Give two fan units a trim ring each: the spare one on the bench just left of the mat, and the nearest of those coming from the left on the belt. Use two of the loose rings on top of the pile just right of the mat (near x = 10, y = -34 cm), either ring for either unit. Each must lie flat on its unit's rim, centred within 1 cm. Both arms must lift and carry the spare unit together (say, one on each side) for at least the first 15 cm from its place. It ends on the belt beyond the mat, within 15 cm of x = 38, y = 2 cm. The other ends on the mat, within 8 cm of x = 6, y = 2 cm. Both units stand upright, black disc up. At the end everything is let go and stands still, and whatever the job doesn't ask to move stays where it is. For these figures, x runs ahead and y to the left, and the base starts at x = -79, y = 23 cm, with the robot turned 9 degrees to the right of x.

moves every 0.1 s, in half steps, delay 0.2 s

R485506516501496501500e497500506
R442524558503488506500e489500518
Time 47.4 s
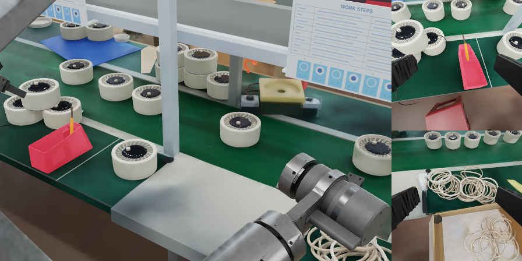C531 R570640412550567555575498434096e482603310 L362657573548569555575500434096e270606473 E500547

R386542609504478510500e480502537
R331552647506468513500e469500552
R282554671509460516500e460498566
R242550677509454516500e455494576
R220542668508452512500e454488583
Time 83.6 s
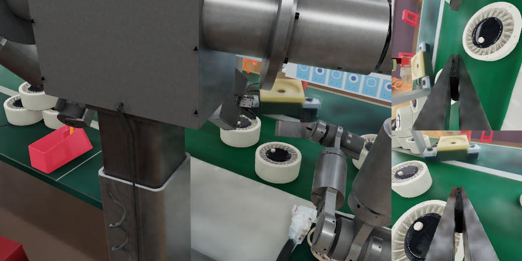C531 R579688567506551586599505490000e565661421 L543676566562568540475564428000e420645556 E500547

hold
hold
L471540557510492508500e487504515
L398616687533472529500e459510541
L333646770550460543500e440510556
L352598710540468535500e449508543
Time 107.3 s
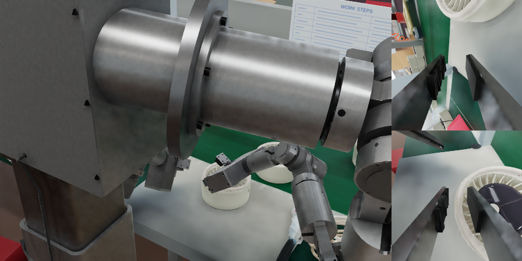C531 R509696516445566552570502571023e565662398 L489694529528563573476578442025e398651514 E500547

R515462490
R506494501
hold
hold
hold
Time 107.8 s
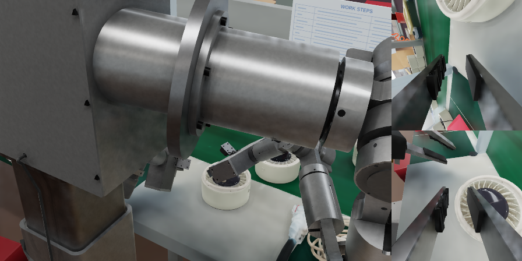C531 R511689514446566552570502571023e568662395 L489694529528563573476578442025e398651514 E500547

R519504493498502501500e506502491
R570516468490512506500e521508461
R631528437483524511500e539514423
R676534409479532511500e556512397
R702530386478534509500e562506381
R703518376482534504500e564494380
R682504380484530501500e561486389
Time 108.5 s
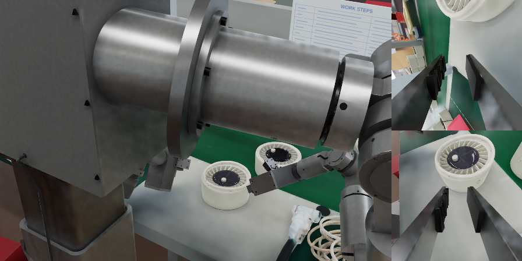C531 R548695495451569553583518552023e578663378 L489694529527563573476578442025e399651514 E500547

R640496399486520497500e549482415
R584494438493512497500e530488450
R531498478e511494479
R504502495
hold
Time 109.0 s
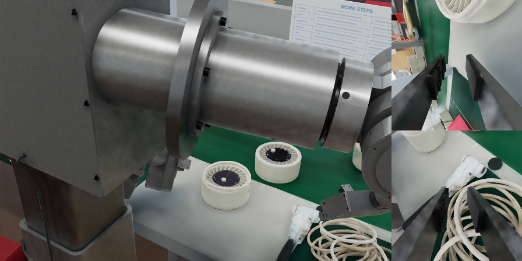C531 R580694473462574555591521535023e588661358 L489694529528563573476578442025e399651514 E500547

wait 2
R502512499497500499500
R502524496494498499500
R504526495493498497500
R502516496
R498514497
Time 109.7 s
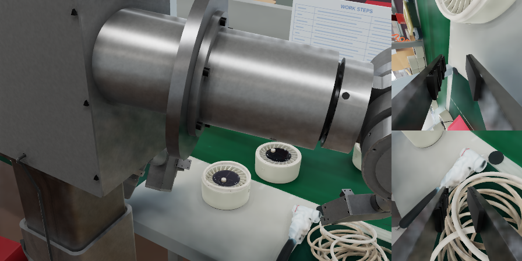C531 R580698472462577552591522535023e589661357 L489694529528563573476578442025e399651514 E500547

R498520494
R498516494
R498510497
R499506498
hold
